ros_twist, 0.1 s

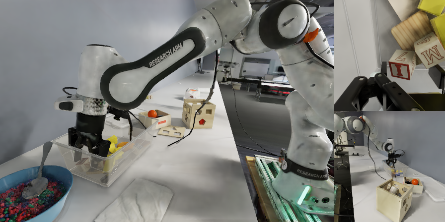R 693 266 37, 13 10 -99, -98 14 -11, 63. Camera 365 617 354, 23 -93 -30, -96 -26 8

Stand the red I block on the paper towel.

twist: {linear: {x: -0.003, y: -0.003, z: -0.001}, angular: {x: 0.00, y: 0.00, z: 0.00}}
gripper: {position: 0.063}
